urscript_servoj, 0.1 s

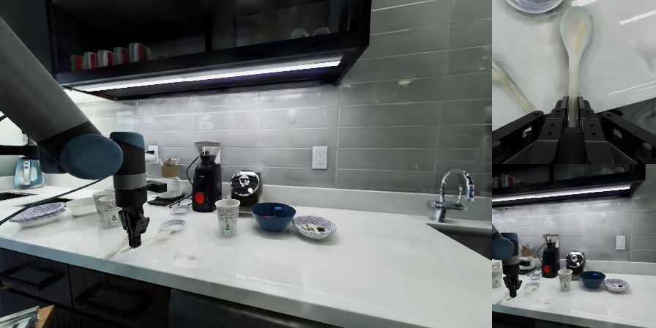R joints -159 -86 143 -147 -89 -6, 275 250 47, 0 1 -100, 45 -89 -1, 11. Camera 307 -313 310, 52 85 -10, 85 -52 0
servoj([-2.7812, -1.4966, 2.4924, -2.5715, -1.5600, -0.1104])
rq_move(223)

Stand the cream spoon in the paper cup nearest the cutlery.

servoj([-2.7322, -1.6002, 2.2207, -2.0077, -1.4645, 0.1118])
rq_move(255)
